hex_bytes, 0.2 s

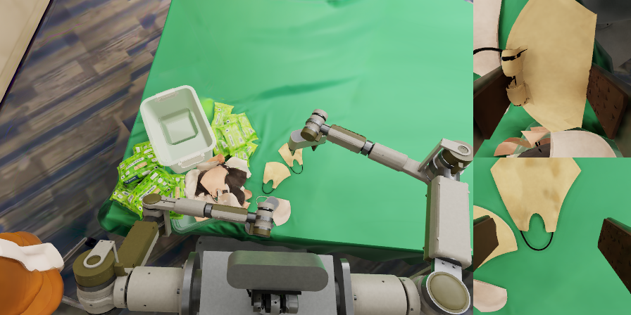R 266 1181 477, 1 100 0, 97 -1 23, 84. L 79 1231 188, -1 100 0, -68 0 -73, 57. Camera 1278, -1 94 35, 100 1 0

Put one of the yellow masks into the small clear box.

8008008008008008000007FF8007637EF8057FB604
